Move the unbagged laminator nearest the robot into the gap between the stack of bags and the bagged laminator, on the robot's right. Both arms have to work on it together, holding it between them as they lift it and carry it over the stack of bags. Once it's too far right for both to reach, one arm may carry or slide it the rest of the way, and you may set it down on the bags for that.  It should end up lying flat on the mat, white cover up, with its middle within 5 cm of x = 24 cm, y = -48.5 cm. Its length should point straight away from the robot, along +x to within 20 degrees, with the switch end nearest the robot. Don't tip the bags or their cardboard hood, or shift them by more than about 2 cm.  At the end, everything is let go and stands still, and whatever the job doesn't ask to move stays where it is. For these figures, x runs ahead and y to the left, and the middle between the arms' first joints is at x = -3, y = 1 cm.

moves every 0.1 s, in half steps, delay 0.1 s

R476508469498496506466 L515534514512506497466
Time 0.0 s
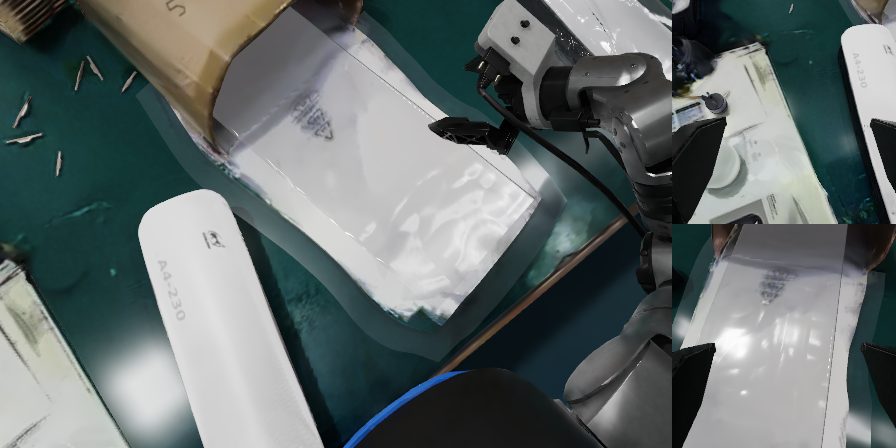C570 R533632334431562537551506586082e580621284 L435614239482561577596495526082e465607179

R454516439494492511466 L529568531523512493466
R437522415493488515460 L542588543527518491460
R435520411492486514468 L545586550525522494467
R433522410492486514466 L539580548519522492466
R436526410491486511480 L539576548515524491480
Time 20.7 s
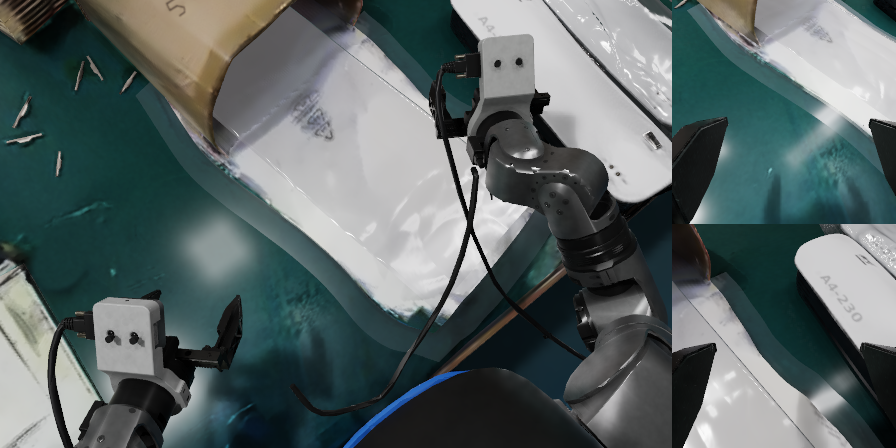C570 R543644347492549587600499509081e571635277 L469639283520549585597481488080e461632208

R495504496
R495504496
R497504498
R498504499
hold
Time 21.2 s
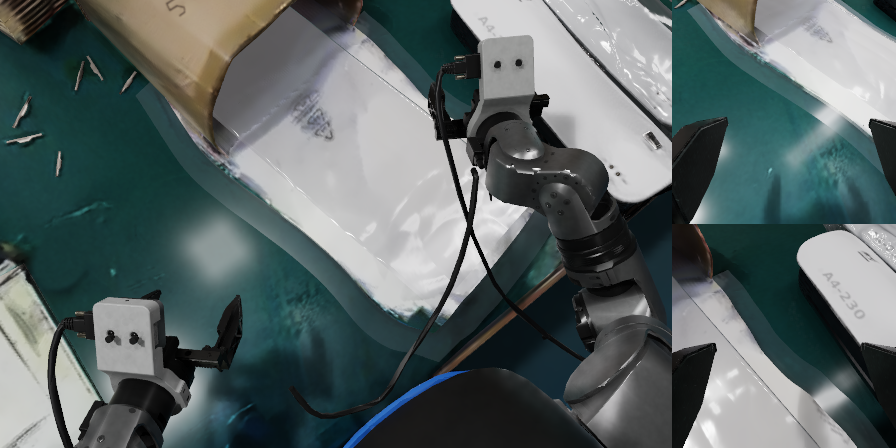C570 R542644346492550586600500510081e571635277 L469639283520549585597481488080e461632208

hold
hold
hold
hold
hold
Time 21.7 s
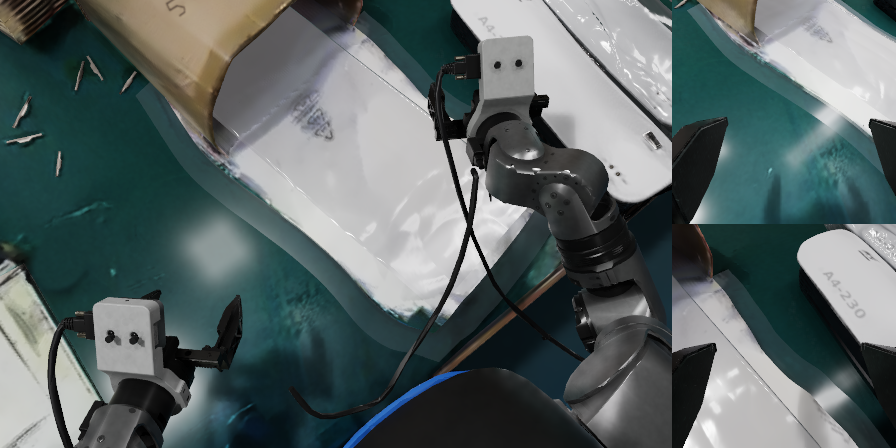C570 R542644346492550586600500510081e571635277 L469639283520549585597481488080e461632208

hold
hold
hold
hold
hold
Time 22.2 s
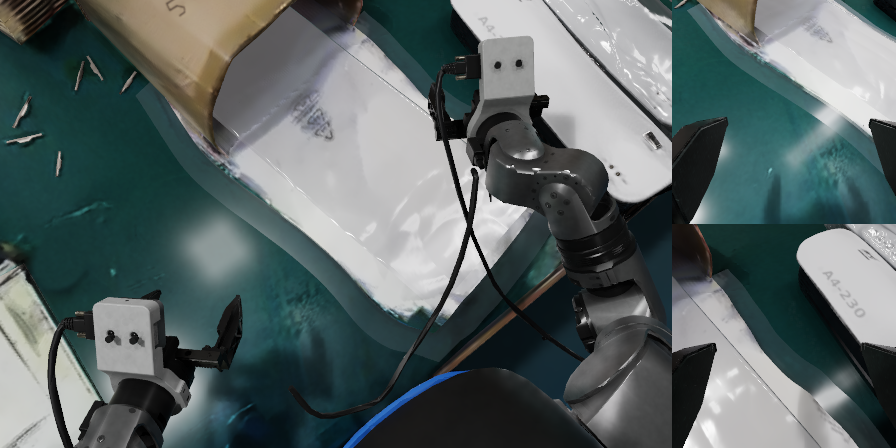C570 R542644346492550586600500509081e571635277 L469639283520549585597481488080e461632208

hold
hold
hold
hold
hold
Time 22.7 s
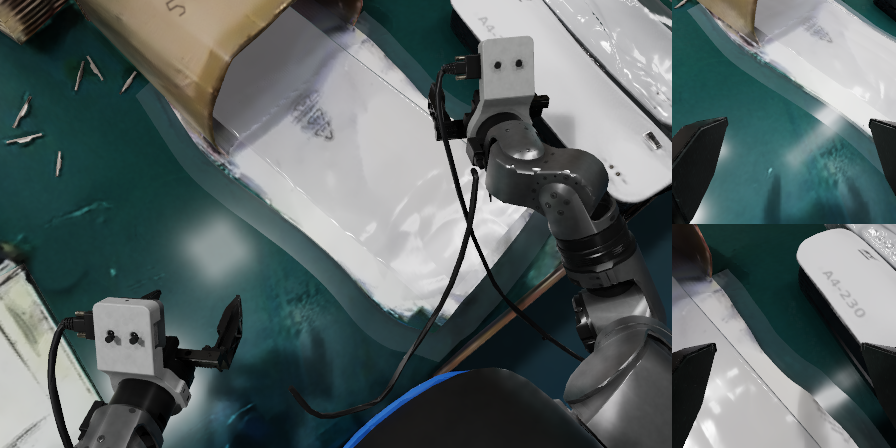C570 R542644346492550586600500509081e571635277 L469639283520549585597481488080e461632208

done
